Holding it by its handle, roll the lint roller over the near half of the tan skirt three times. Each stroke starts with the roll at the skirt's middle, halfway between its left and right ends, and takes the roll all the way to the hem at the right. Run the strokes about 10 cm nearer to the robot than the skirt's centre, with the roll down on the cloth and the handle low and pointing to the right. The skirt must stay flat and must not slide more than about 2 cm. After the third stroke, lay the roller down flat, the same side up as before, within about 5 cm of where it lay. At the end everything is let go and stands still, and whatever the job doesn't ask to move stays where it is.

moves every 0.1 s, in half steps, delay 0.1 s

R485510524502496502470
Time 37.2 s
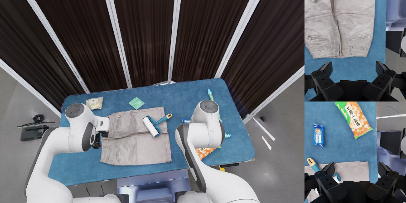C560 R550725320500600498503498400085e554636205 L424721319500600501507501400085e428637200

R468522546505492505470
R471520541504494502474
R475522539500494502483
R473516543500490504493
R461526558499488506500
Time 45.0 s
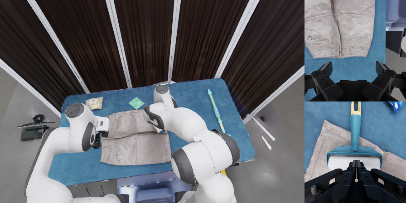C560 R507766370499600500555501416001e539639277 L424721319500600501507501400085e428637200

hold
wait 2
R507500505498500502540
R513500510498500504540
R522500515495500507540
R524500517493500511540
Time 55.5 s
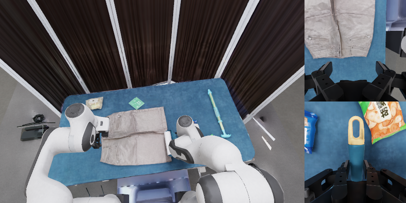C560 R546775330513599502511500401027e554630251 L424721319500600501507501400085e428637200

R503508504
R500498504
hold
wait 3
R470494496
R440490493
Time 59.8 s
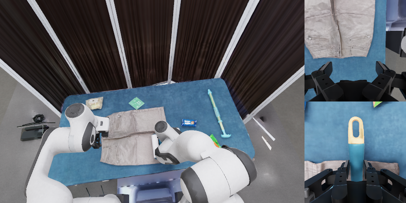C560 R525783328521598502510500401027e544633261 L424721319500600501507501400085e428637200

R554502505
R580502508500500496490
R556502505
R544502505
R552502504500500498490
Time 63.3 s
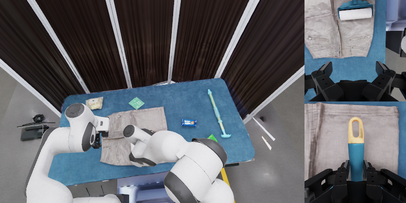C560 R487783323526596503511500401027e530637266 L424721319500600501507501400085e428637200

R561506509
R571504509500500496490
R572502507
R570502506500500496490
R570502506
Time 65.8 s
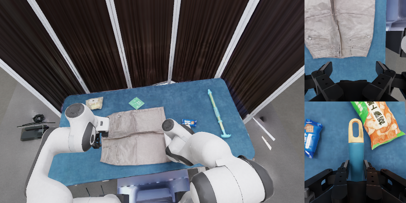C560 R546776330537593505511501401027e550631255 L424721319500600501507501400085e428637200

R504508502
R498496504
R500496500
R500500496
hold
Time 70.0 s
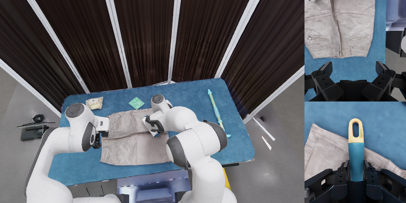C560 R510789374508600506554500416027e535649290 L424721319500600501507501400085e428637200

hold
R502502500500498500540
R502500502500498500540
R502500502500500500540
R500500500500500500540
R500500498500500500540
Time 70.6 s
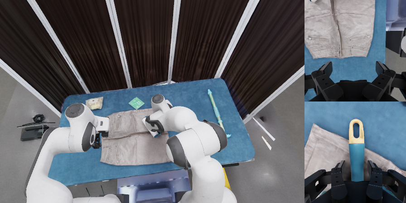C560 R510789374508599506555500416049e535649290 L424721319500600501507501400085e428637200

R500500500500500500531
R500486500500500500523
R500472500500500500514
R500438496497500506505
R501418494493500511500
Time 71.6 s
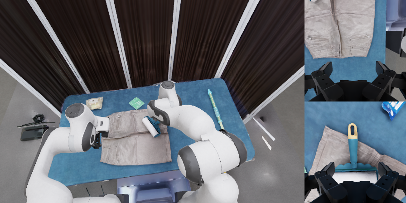C560 R513761372494600497554500416085e544639277 L424721319500600501507501400085e428637200

R498490496
R496508500
R498506500
hold
hold
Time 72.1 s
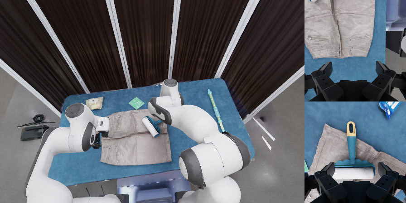C560 R513758371492600495555500416085e545637274 L424721319500600501507501400085e428637200

hold
hold
hold
hold
hold
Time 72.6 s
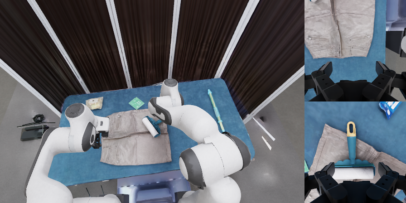C560 R513758371492600495555500416085e545637274 L424721319500600501507501400085e428637200

hold
hold
hold
hold
hold
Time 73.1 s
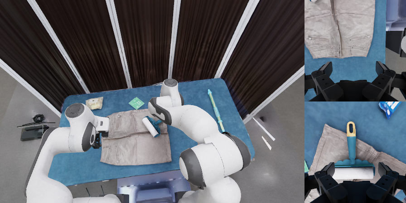C560 R513758371492600495555500416085e545637274 L424721319500600501507501400085e428637200

done
